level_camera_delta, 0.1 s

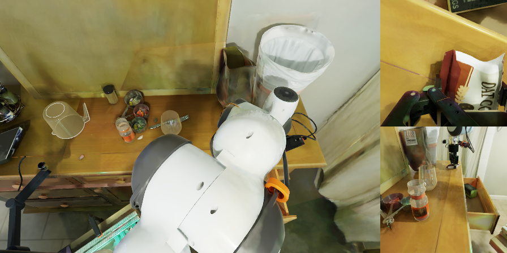R 267 807 381, 0 100 -3, -92 -1 -40, 64. Camera 820, -1 85 52, 100 1 0

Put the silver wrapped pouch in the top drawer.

R503492502500499499498
